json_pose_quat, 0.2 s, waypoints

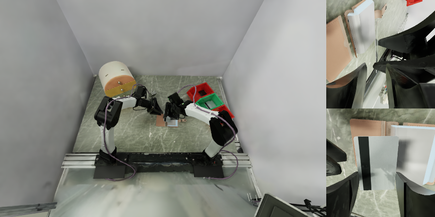R 281 -57 73, 36 32 -88, -5 -93 -36, 53. L 312 -3 85, -3 -90 -44, 0 -44 90, 24. Camera -188 9 956, 52 -3 -85, -1 -100 3
{"right": {"position": [0.281, -0.057, 0.073], "rotation": [0.175, -0.967, 0.057, -0.178], "gripper": 0.053}, "left": {"position": [0.312, -0.003, 0.085], "rotation": [0.528, 0.849, -0.009, -0.015], "gripper": 0.024}}

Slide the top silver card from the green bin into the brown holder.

{"right": {"position": [0.280, -0.057, 0.074], "rotation": [0.176, -0.966, 0.057, -0.179], "gripper": 0.048}, "left": {"rotation": [0.528, 0.849, -0.009, -0.014]}}
